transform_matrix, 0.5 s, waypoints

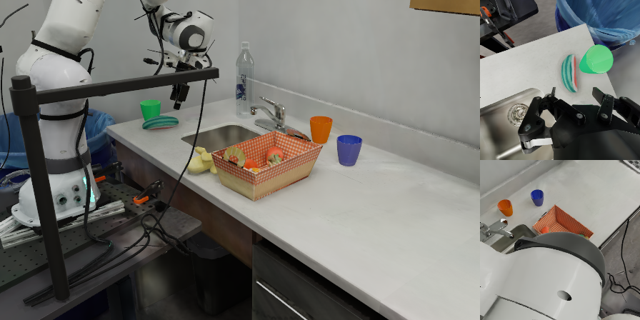R 552 208 88, -25 28 -93, 55 83 10, 88. Camera -540 -1071 608, 69 60 -41, 66 -75 0
matrix: -0.798 0.549 -0.247 0.552 0.485 0.829 0.277 0.208 0.357 0.102 -0.929 0.088; gripper: 0.088

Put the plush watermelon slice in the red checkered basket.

matrix: -0.799 0.548 -0.247 0.535 0.484 0.830 0.277 0.226 0.357 0.101 -0.929 0.023
